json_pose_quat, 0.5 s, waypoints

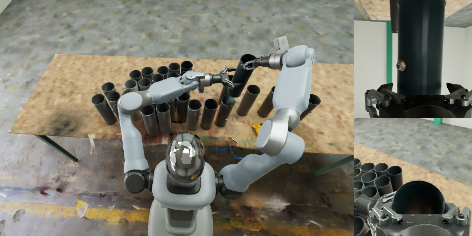R 568 -305 550, 65 37 -67, 50 -87 1, 87. L 566 -307 458, 19 -98 -2, 98 19 5, 103. Camera -198 14 1224, 53 3 -85, 4 -100 -1
{"right": {"position": [0.568, -0.305, 0.550], "rotation": [0.103, -0.881, -0.238, -0.395], "gripper": 0.087}, "left": {"position": [0.566, -0.307, 0.458], "rotation": [0.552, 0.466, 0.540, -0.431], "gripper": 0.103}}

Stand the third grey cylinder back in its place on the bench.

{"right": {"position": [0.568, -0.305, 0.551], "rotation": [0.104, -0.881, -0.238, -0.396], "gripper": 0.047}, "left": {"position": [0.552, -0.244, 0.458], "rotation": [0.551, 0.469, 0.540, -0.430]}}
